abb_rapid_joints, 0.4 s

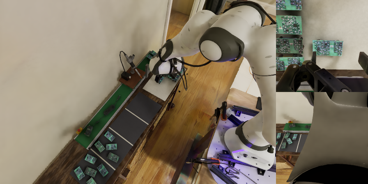R joints -11 47 -8 -115 36 166 -49, 533 -221 60, 9 0 -100, 2 100 0, 76. Camera 311 430 993, 27 -43 -86, -85 -53 0
MoveAbsJ [-10.8,47.1,-8.0,-115.3,35.6,166.1,-49.0], vmax, fine, tool0;
g_MoveTo 76.3;

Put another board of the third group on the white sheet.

MoveAbsJ [-2.1,43.0,-9.9,-119.7,36.2,165.4,-40.8], vmax, fine, tool0;
